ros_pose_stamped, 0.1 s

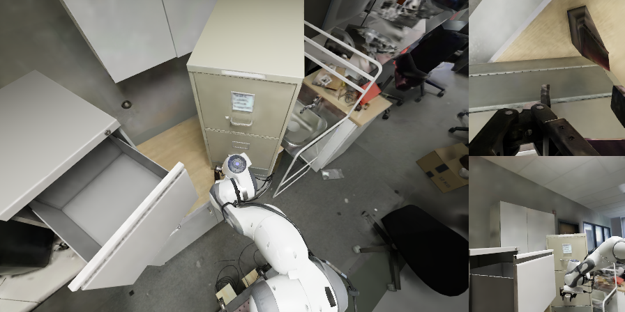R 676 -231 239, 36 -9 -93, 66 73 18, 57. Camera 284 -8 1178, 42 -28 -86, -55 -83 0
pose: {position: {x: 0.6765, y: -0.2307, z: 0.2391}, orientation: {x: 0.367, y: 0.911, z: 0.025, w: 0.186}}
gripper: {position: 0.0565}

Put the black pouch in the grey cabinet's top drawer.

pose: {position: {x: 0.7052, y: -0.2242, z: 0.2069}, orientation: {x: 0.321, y: 0.930, z: 0.016, w: 0.181}}
gripper: {position: 0.0563}
